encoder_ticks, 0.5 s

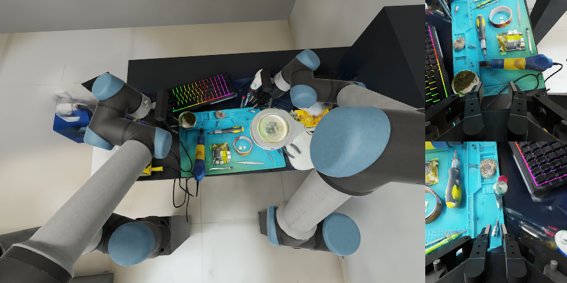R joints -189 -69 113 -125 -63 262, 528 -149 66, -7 46 -88, 99 -3 -10, 16. L joints -200 -97 130 -131 -116 73, 392 198 176, -4 -46 -89, -100 8 0, 40. Camera 75 56 898, 32 0 -95, -5 -100 -2
-106,1259,3338,629,1328,5025,16,-223,948,3526,560,725,2884,40

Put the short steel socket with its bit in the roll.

-98,1292,3338,600,1334,4995,0,-223,948,3526,560,725,2884,40
